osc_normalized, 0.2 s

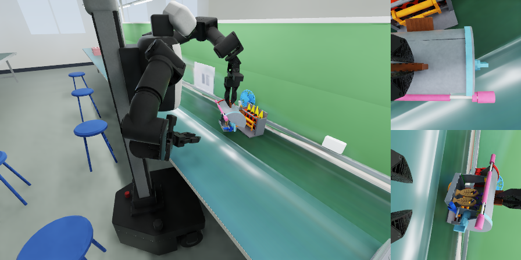R 155 -126 99, 86 41 -29, 45 -89 7, 40. L 405 4 217, 0 0 -100, -98 18 0, 12. Camera -78 -940 647, 23 83 -51, 96 -27 0

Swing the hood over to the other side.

[0.000, 0.000, 0.000, 0.000, 0.000, 0.000, 0.12, -0.001, -0.001, 0.001, 0.009, 0.003, -0.392, 0.85]
